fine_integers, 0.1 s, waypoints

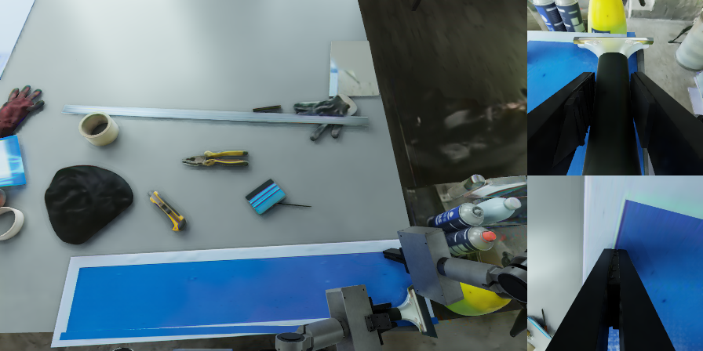R 436 -207 18, 27 18 -94, -91 -25 -31, 0. L 297 -160 33, 9 -80 -60, -99 -12 1, 30. Camera 346 119 727, 40 0 -92, 0 -100 0
43564,-20695,1814,-22617,16893,-1624,0,29679,-15971,3348,17780,-15677,8874,2985

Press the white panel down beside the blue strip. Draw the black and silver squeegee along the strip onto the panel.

43533,-20726,1897,-22751,16846,-1635,0,29857,-17091,5720,19149,-16871,7415,0
